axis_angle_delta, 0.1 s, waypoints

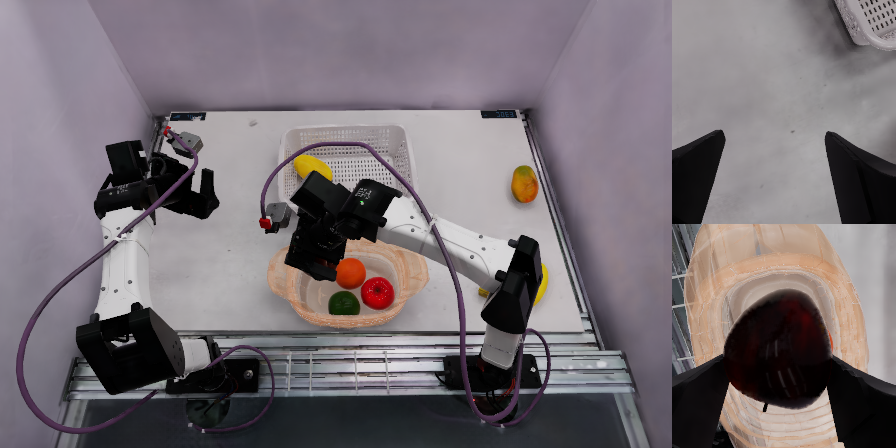R 188 63 200, 8 48 -87, 98 -18 -1, 73. L 340 326 215, 69 -32 -65, -41 -91 2, 84. Camera -172 19 959, 50 1 -86, -1 -100 -2

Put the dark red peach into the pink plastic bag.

right position: 0.0 -0.5 -5.0; rotation: 0.98 -0.20 0.01 7.6; gripper: 3.3
left position: 0.1 0.0 -0.1; rotation: 0.29 -0.07 -0.96 0.4; gripper: 8.4
